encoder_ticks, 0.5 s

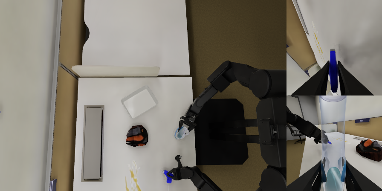R joints -3 25 50 -83 -14 13 -25, 303 3 95, 52 85 3, 85 -52 -1, 44. L joints 13 -42 -56 95 -24 -11 -54, 388 257 51, 73 18 -66, -68 0 -74, 22. Camera 555 -14 1367, -1 -17 -98, -100 2 1
2013,2330,2620,1101,1889,2201,1760,44,2199,1571,1411,3129,1774,1926,1432,22

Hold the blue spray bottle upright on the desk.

2016,2336,2618,1107,1892,2195,1766,0,2192,1571,1406,3123,1771,1927,1432,0
